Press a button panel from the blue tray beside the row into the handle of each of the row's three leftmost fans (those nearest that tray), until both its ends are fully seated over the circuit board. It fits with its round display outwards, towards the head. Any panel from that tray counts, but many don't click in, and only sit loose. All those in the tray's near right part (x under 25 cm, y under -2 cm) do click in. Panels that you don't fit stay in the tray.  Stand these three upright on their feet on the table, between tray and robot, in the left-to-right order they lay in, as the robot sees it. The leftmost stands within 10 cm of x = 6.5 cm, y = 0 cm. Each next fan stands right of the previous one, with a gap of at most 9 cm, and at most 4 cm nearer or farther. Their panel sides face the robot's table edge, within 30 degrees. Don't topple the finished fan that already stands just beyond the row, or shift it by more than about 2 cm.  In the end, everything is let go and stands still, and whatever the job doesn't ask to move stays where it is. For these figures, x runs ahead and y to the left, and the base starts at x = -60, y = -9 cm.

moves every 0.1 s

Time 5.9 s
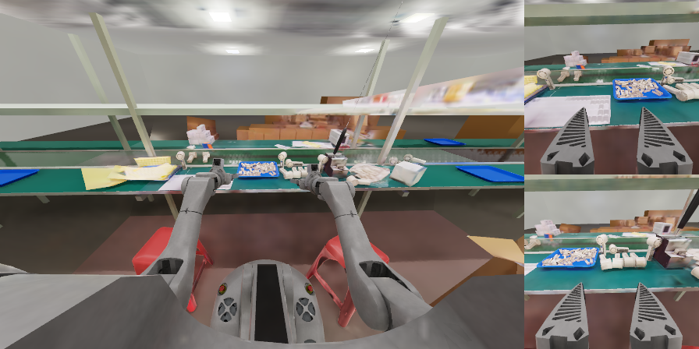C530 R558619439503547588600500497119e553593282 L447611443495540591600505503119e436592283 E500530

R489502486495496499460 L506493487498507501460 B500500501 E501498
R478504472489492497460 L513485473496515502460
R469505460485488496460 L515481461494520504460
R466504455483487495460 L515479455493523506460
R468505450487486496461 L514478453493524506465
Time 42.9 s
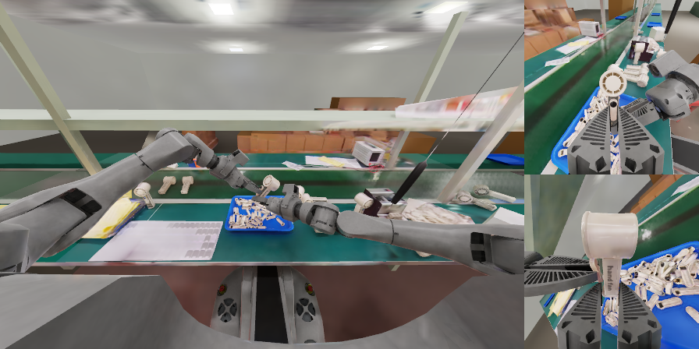C530 R491615391439541568570568522039e615571281 L498603393564569533541505409016e395545299 E500530

L503502502
L503503501
L502503501
L502503501
L503503502
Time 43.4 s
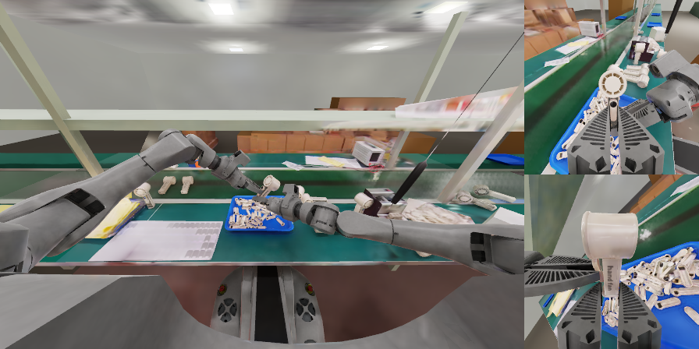C530 R492616391440542568571568521039e615571281 L500604394564569533541505409016e396545300 E500530

R498499499 L500500500
R498498499 L500500500
R498498499
R498498499
R498498499 L499499500500500500514
R498498499 L498499499500500500508
R498498499 L499499499500500500507
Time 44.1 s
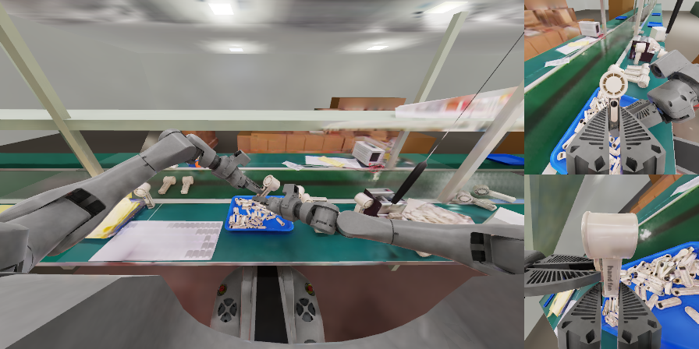C530 R491615391439542568570568521039e615571281 L500604394564569533541506409022e396545300 E500530

hold
L496496497
L493492496
L494491496
R501502500 L498492496
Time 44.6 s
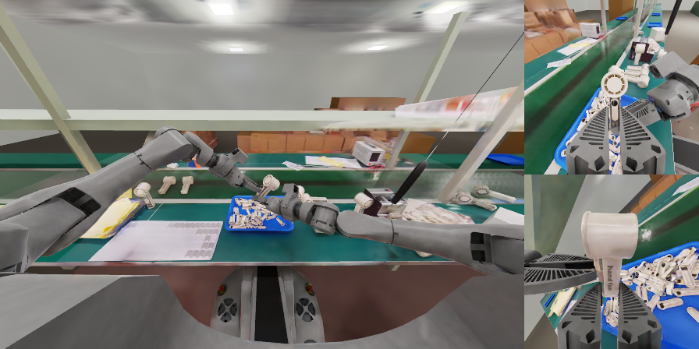C530 R491615391439541568570568522039e615571281 L498602394564569534541507409022e395544299 E500530

R501502500 L499495496499500500477
R501502500 L500498497499500500477
L500500497499500500495
L500500497
L500500497
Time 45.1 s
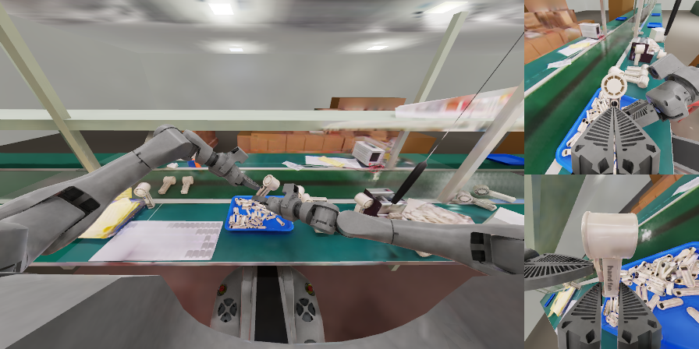C530 R491615391439541568570568522039e615571281 L498600394564569534541507409000e395544299 E500530

L500500497
L502502499
L504504500
L505505501
L505506502
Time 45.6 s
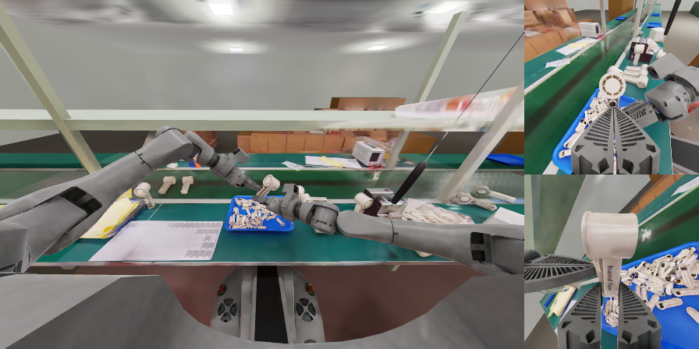C530 R491615391439541568570568522039e615571281 L499602393564569533541506409000e395544300 E500530

L505506503
L504505503
L502503503
L501501503
L496496500
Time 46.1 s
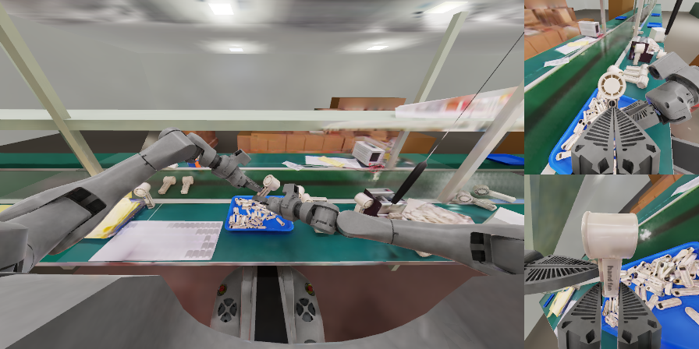C530 R491615391439541568570568521039e615571281 L500603394564569532541505409000e396545300 E500530

L490490498
L492492498
L497498498
hold
hold
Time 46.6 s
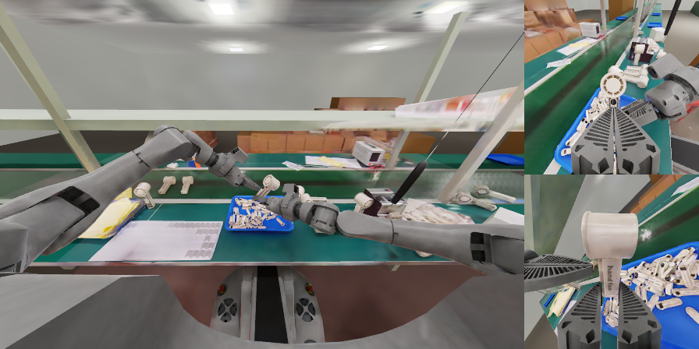C530 R491615391439541568570568522039e615571281 L498601393564569533541506409000e395543299 E500530

hold
hold
L494493497
L488486495
R496503492504494497490 L480479493500500500530
R492506485508488494490 L475473490500500500530
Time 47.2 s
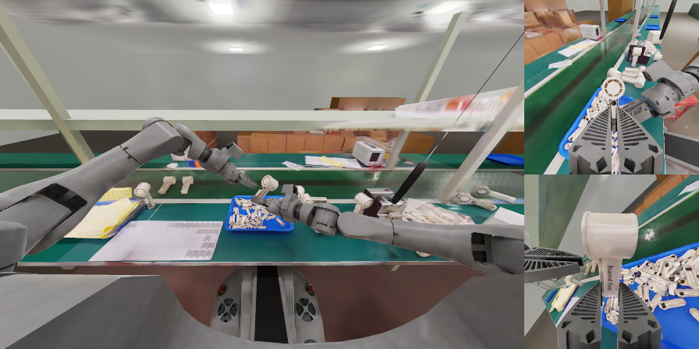C530 R489616388436540566570565529039e615570281 L492593390565569533540505409018e391540296 E500530

R492512480510483491490 L471468489499500500520
R491512479513480490490 L469466488
R492513478513480490490 L472468491
R492512478513480490490 L476473492
R491511478513480490490 L486485496
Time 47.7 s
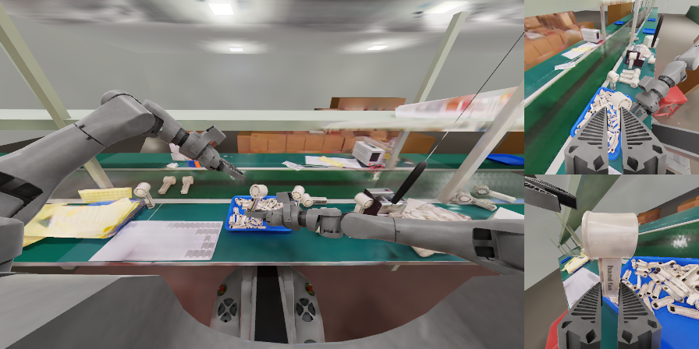C530 R483622373421538548561542567039e616568282 L480578385565569532540504408029e385531288 E500530

R490511479513480490490 L494496500
R488511479514479490490 Le499492500
R488510479514479490490 Le499492500
R488511478514479490490 L498497504
R487512477514478490490e489503513 L500498503
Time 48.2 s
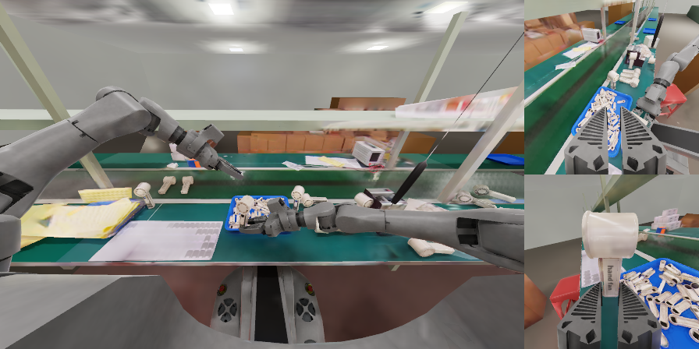C530 R477630358414545524533512594039e614567288 L479578384565569532540504409029e385528287 E500530

R486514481512482491490e487506512
R486516484510485493490
R487521487506490496490
R487521494504495498490
R487522495
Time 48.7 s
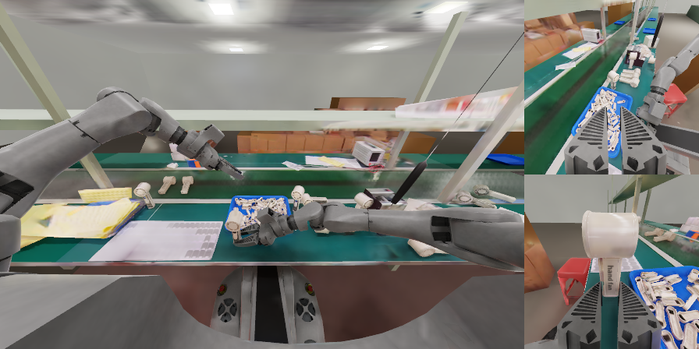C530 R471641351415551513514497599039e607571292 L479578385565569532540504409029e385528287 E500530

R488522496
R493513499
R497503501
R499499503
R500499503
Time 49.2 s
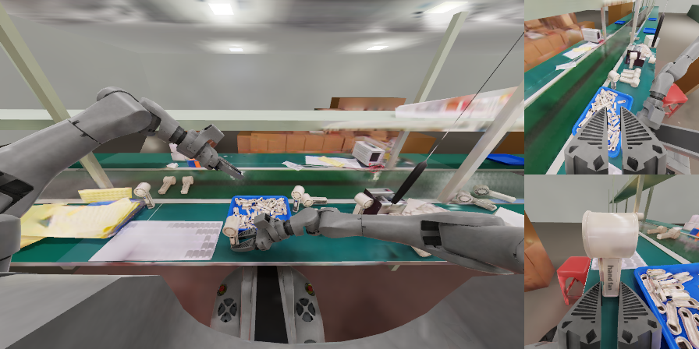C530 R468645350415550513513497599039e604573292 L479578385565569532540505409029e385528287 E500530

hold
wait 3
R500503500
R500506500499501501490
R500505499
R500504498
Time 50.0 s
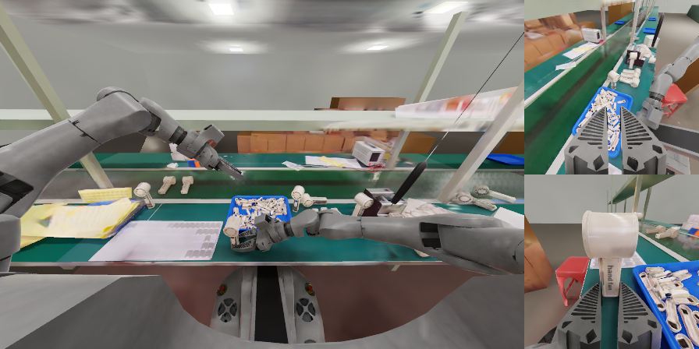C530 R469647351414550514514497599039e604574292 L479578385565569532540504409029e385528287 E500530

R499503498
R499504498
R499504499
R500504499
R500504498
